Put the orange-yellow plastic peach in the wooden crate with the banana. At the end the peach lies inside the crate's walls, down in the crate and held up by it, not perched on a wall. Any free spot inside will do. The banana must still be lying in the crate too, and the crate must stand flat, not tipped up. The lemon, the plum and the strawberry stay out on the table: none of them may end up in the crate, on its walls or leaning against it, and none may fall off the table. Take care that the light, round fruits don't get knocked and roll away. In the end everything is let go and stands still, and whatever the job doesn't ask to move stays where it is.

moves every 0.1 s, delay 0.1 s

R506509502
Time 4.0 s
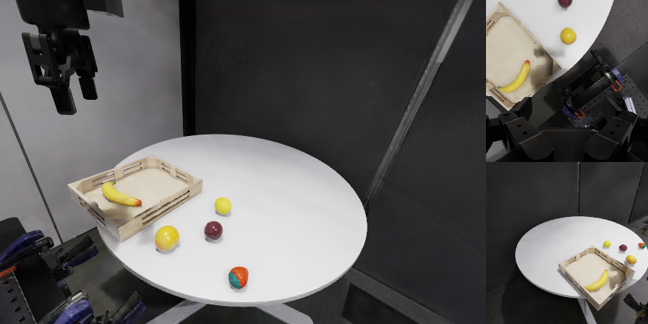C528 R434530338501600502524502403085

R512518503
R520532505
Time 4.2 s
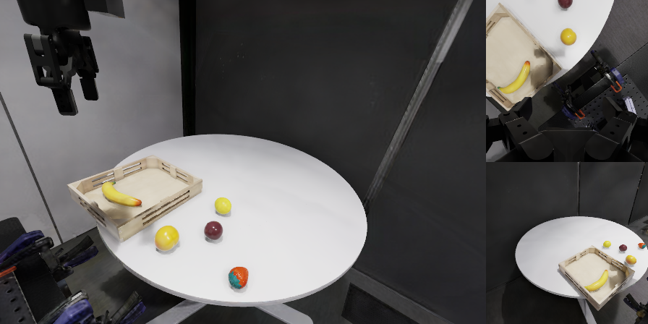C528 R436532339501600503524502403085

R524540506
R529551507
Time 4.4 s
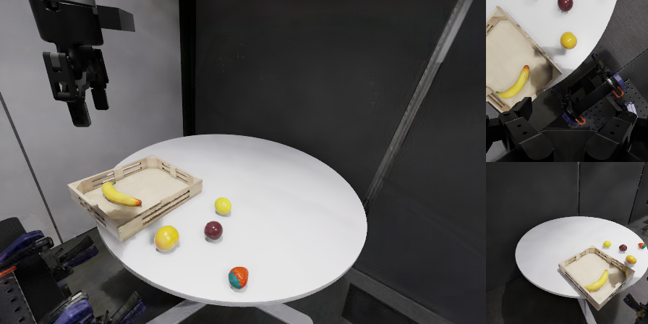C528 R440538340501600503524502403085

R531556507
R531559507498500501500
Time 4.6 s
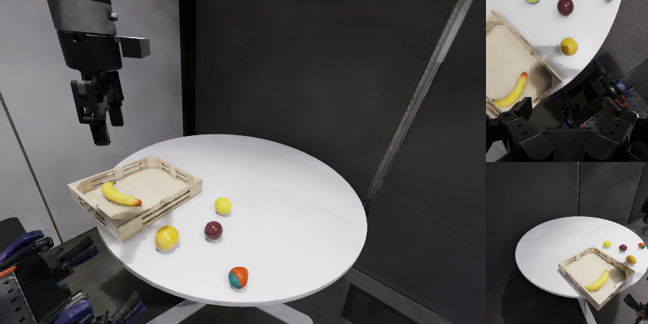C528 R444545341501600503524502403085

R530560507
R527561506
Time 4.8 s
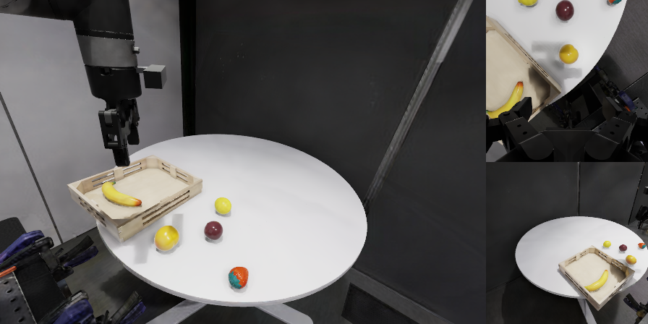C528 R452558343501600501524501403085

R525562505
R522563505
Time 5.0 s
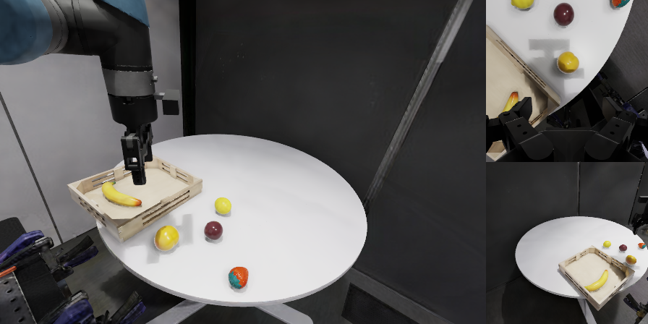C528 R457569345501600501524501403085

R520564504
R514560503
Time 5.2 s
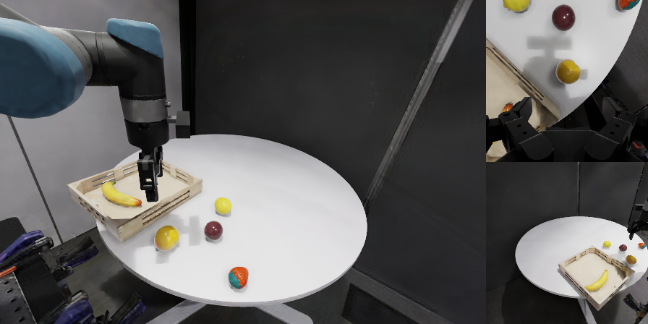C528 R461580346501600501524501403085

R510556501499500502500
R504544500
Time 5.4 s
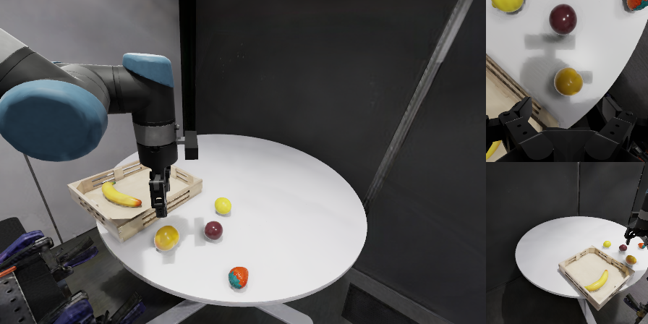C528 R463589346501600501524501403085

R502536499
R499519498
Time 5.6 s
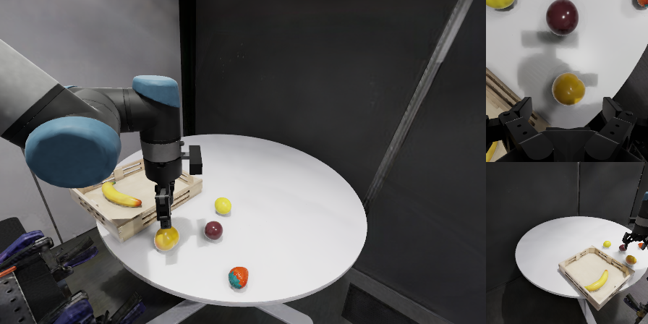C528 R464596347500600501524501403085

R498510498
R497503498
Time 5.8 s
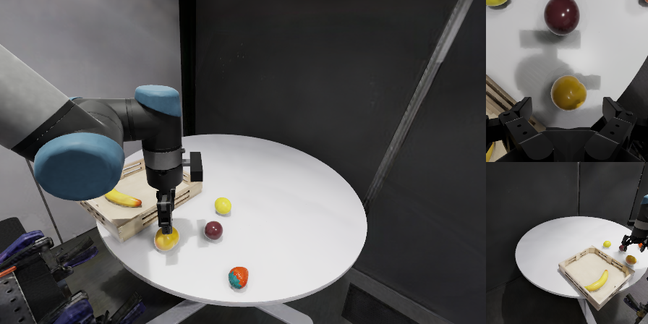C528 R464598347500600501524501403085

R497503498
R497502498
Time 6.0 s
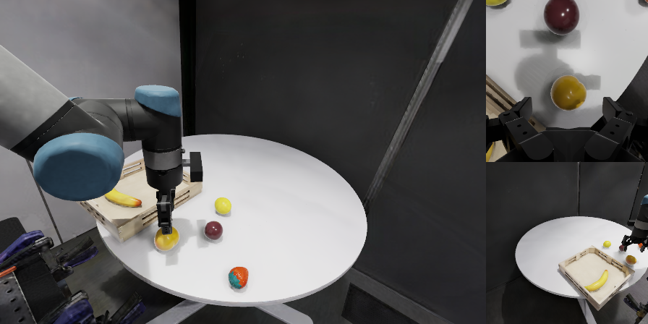C528 R464598346500600501524501403085

R498501499
hold
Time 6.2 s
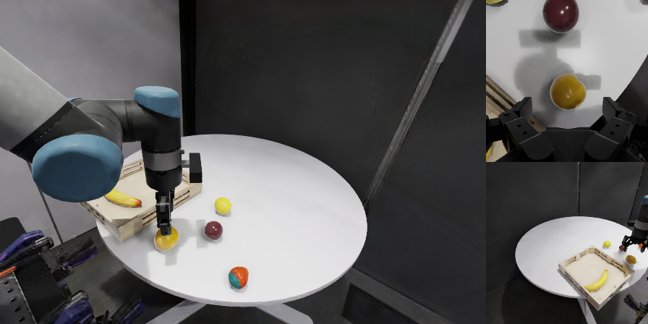C528 R464598346500600500524501403085

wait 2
R499509499
R498517498
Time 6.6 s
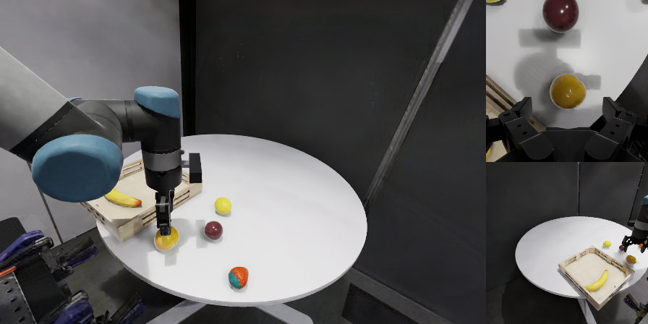C528 R464599346500600500524501403085

R498528498
R498531498499500500500
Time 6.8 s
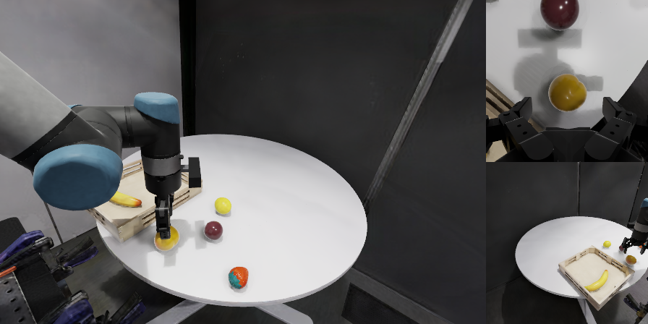C528 R463603346500600501524501403085

R499530499
R499526499
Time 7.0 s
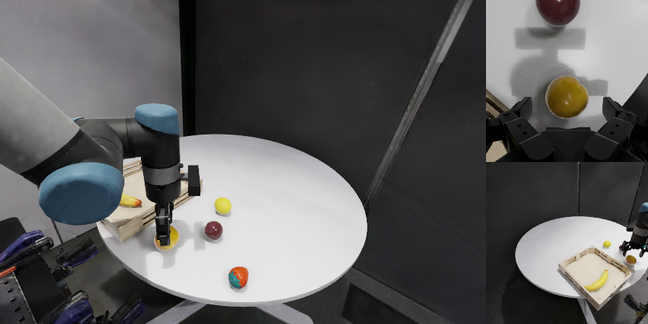C528 R463609345500600500524500403085

R500520500
R500517500
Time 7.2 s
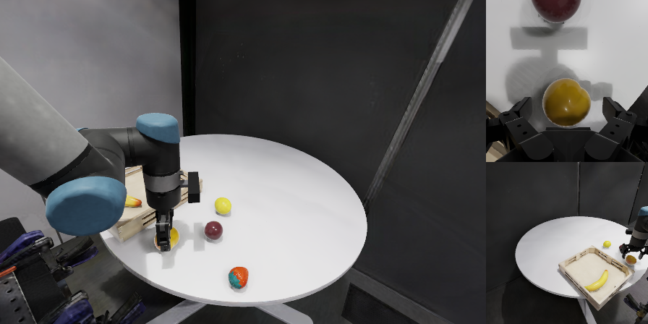C528 R463612345500600500524500403085

R500512500
R500509500
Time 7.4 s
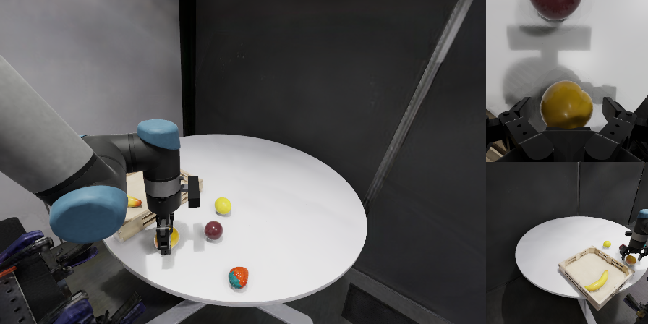C528 R463615345500600500524500403085

R500505500
R500502500
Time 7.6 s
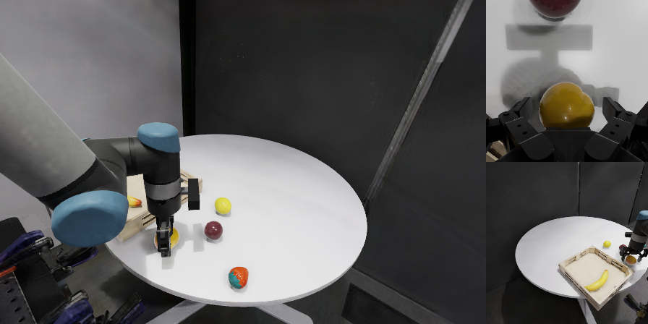C528 R463616345500600500524500403085

hold
hold
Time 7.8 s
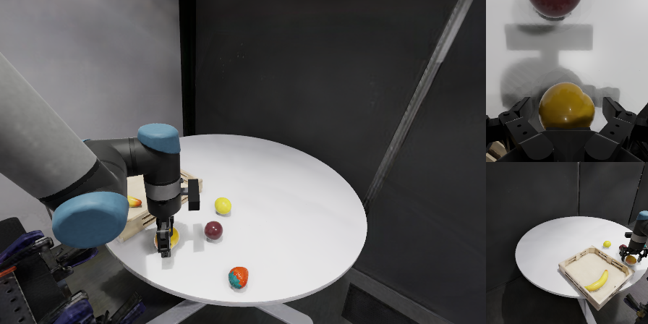C528 R463616345500600500524500403085

R500500500500500500460
R500499500500500500460
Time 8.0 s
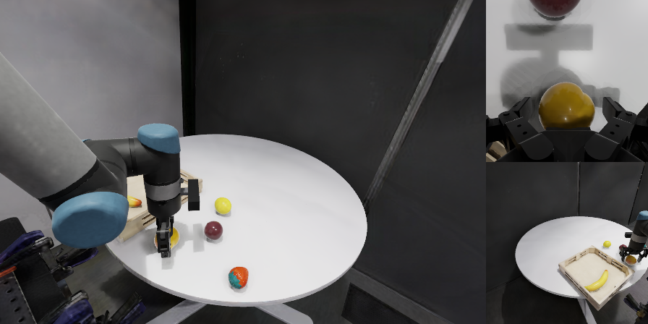C528 R463616345500600500524500403084

R500499500500500500460
R500499500500500500460
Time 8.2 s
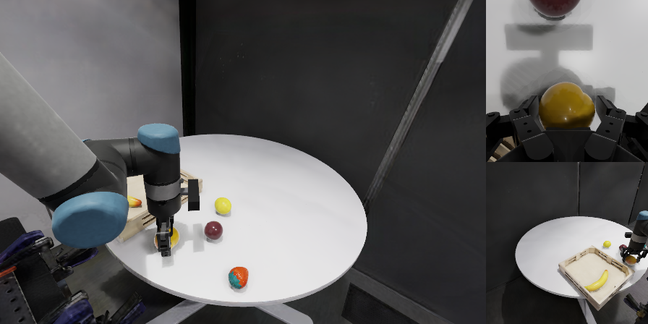C528 R463616345499600500524500403057

R501500500500500499460
R501500500500500499460
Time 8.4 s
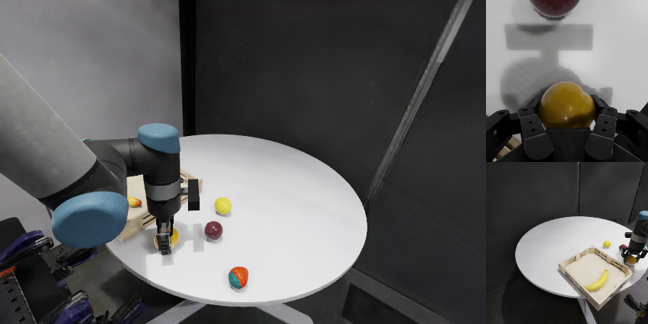C528 R463616345500600500524500403055

R500500500500500500460
R499500500500500500460
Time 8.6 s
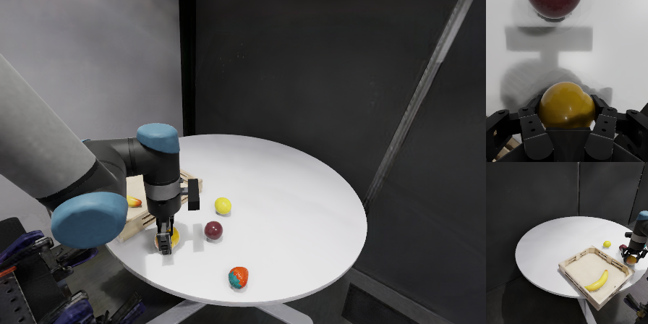C528 R463616345500600500524500403054

hold
hold
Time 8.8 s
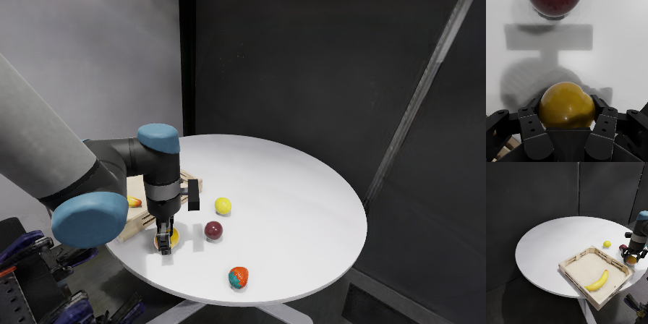C528 R463616345500600500524500403054

hold
hold
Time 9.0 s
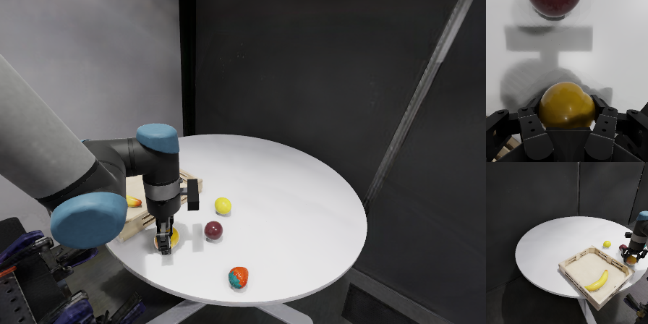C528 R463616345500600500524500403054

R500489501
R500479502
R498464509
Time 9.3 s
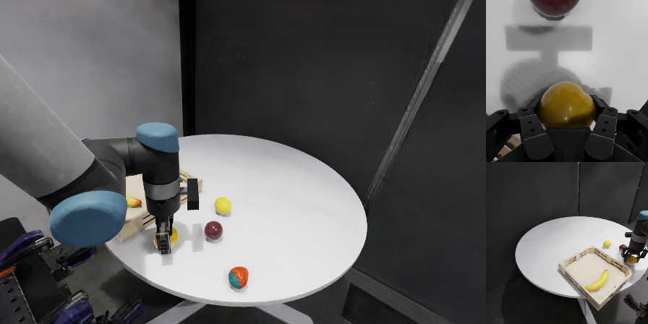C528 R463613345500600500524500403054

R495458515
R489457530
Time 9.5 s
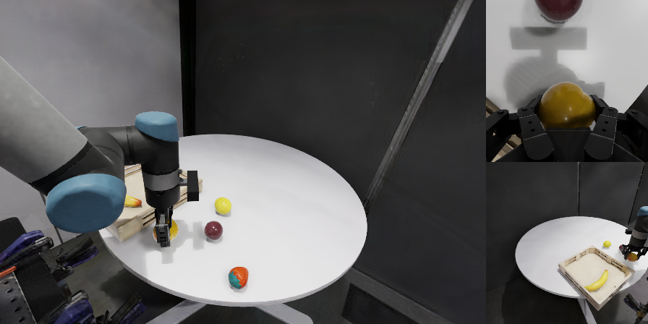C528 R462608347500600499524499403054

R484462540
R479472552
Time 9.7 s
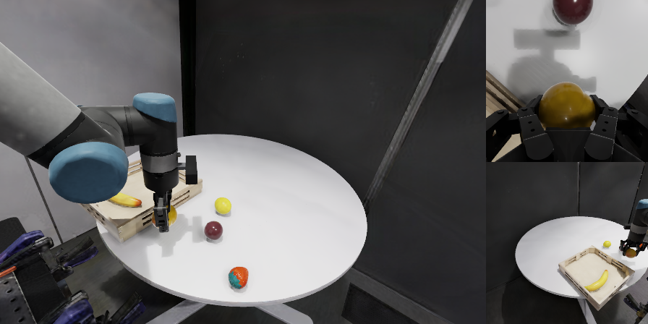C528 R459599354500600499524500403054

R477479555
R476489558
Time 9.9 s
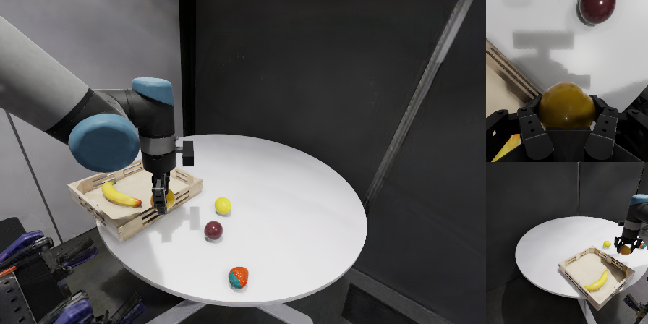C528 R456596361500600500524500403054

R476494557
R476501557
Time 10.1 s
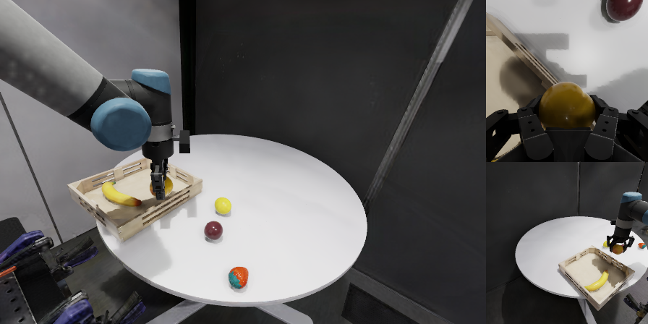C528 R451594372500600500524500403054

R476504557
R478509553
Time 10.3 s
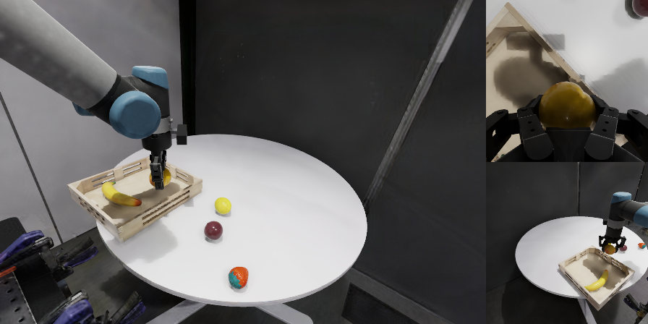C528 R446594385500600500524500403054

R480512548
R485514535
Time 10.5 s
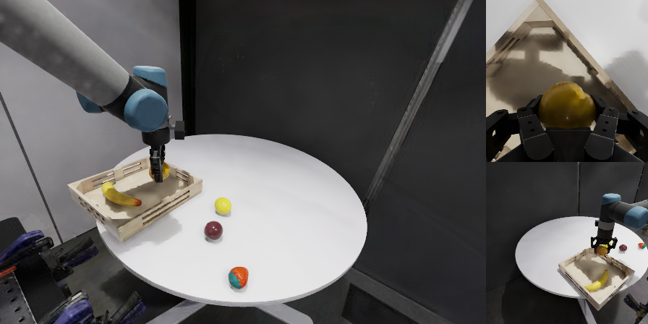C528 R442595393500600500524500403054

R488514527
R494509513
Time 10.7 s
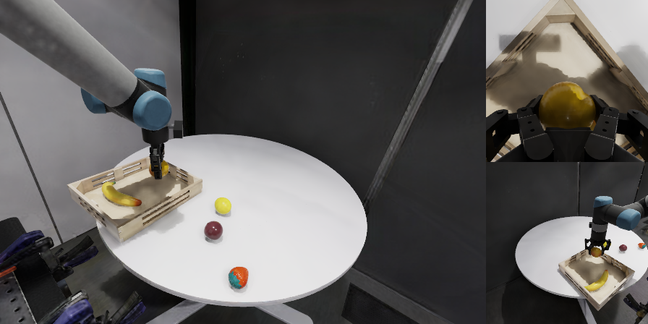C528 R440597399500600500524500403054

R497505507
hold
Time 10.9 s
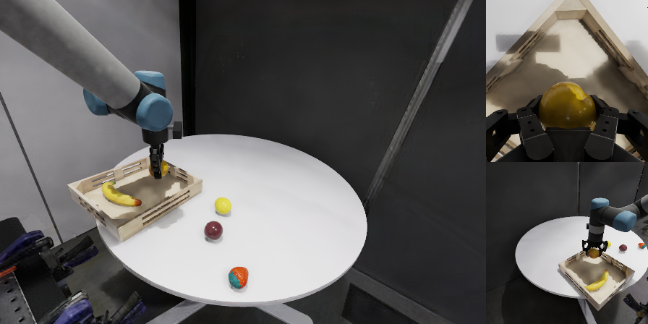C528 R439598400500600500524500403054

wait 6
R501508500
R501515500
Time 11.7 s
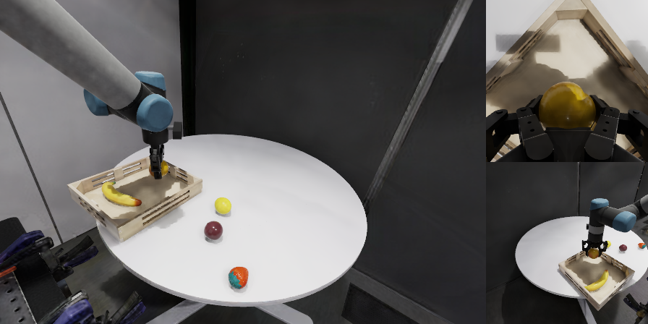C528 R439599400500600500524500403054

R501525499
R500528499500500501490
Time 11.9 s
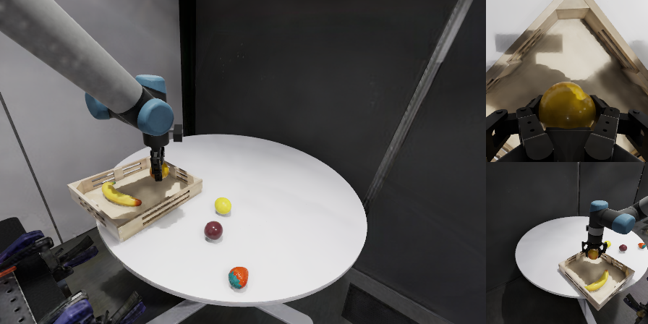C528 R439602401500600500524500403054

R500527498
R499523498
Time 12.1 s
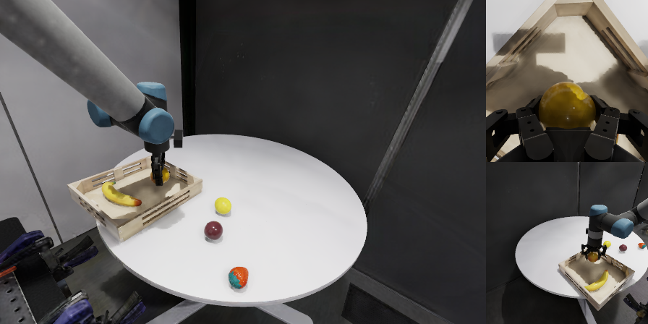C528 R439607401500600500524500403054

R499519498
R499518498
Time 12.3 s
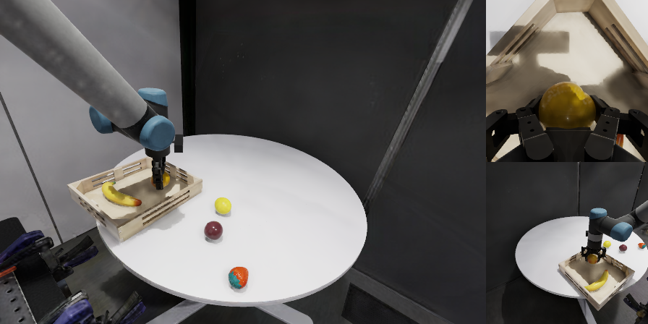C528 R439610401500600500524500403054

R499513498
R499510498
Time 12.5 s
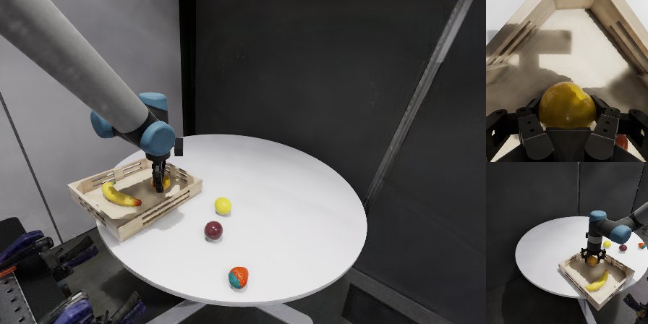C528 R439614401500600500524500403054

R499505498
R499503498
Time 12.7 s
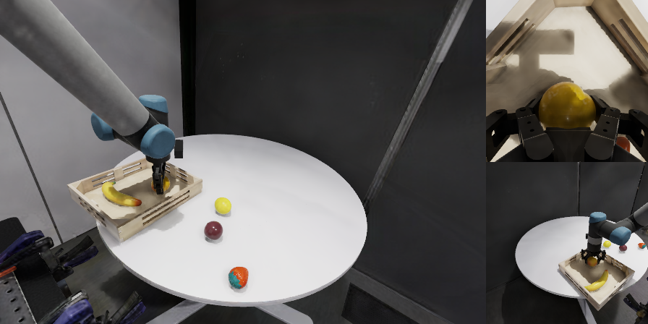C528 R439615401500600500524500403054

R499501498
hold
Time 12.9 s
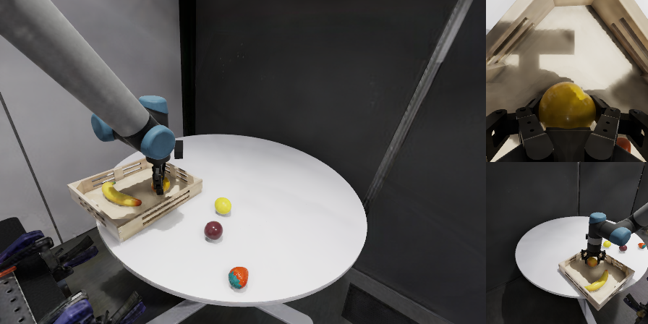C528 R439615400500600500524500403054

hold
hold
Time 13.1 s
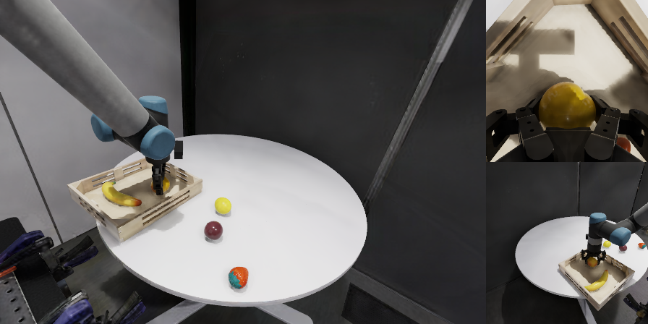C528 R439615400500600500524500403054

R500499500500500500531
R500499500500500500531
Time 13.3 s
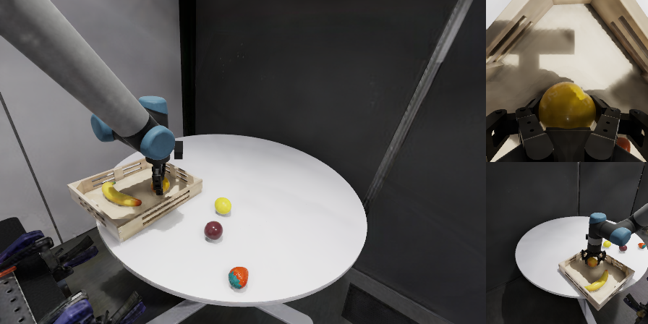C528 R439615400500600500524500403054

R500496500500500500531
R501493500500500500525
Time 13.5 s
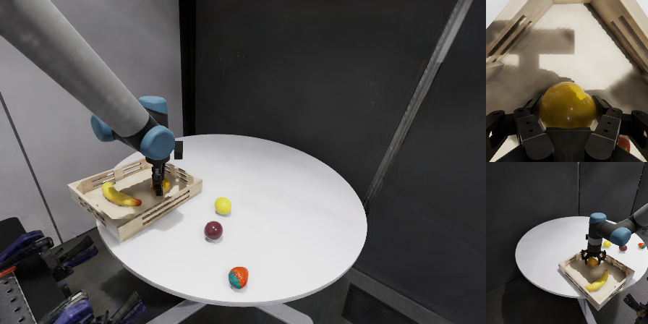C528 R439615400500600500524500403072

R501483501500500500513
R501474501
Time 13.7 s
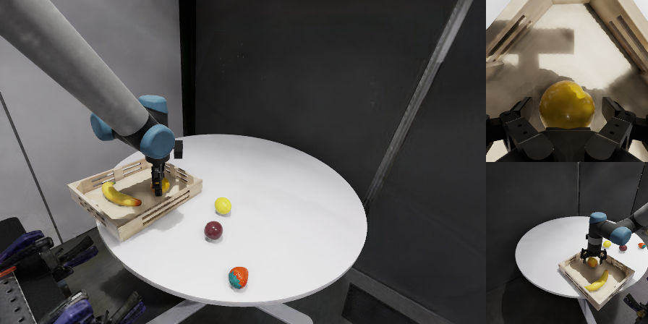C528 R439614400499600499524499403085

R501459502
R501451501
